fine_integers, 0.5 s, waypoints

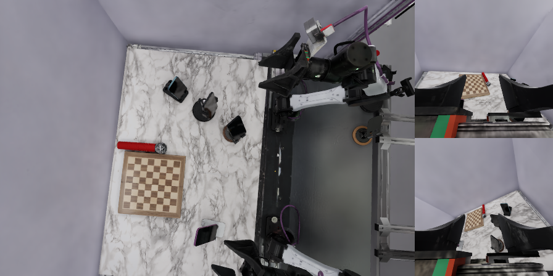R 196 -296 479, 100 -7 4, -4 -87 -48, 87. L 269 228 419, 93 -23 27, -32 -89 32, 87. Camera 333 -54 1054, 1 -8 -100, -100 -8 0
19641,-29567,47923,-19006,5649,-20173,8700,26871,22829,41908,16562,803,21045,8700

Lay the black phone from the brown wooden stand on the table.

20791,-28501,42584,-21198,6605,-18525,8700,26871,22829,41908,16562,803,21045,8700
